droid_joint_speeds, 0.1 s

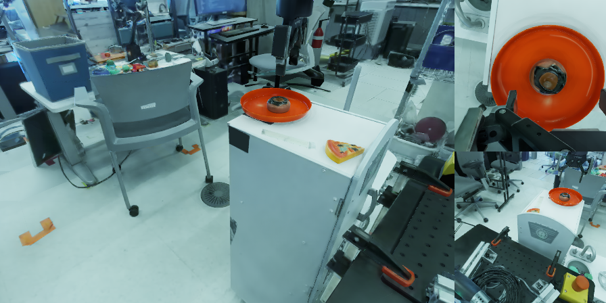R joints -7 23 4 -105 -3 128 -18, 641 -38 105, 0 -1 -100, -30 95 -1, 88. Camera 297 465 285, 61 -55 -57, -67 -74 -1

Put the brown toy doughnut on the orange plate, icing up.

[0.01, 0.00, -0.01, -0.01, 0.01, 0.01, 0.00, 0.00]
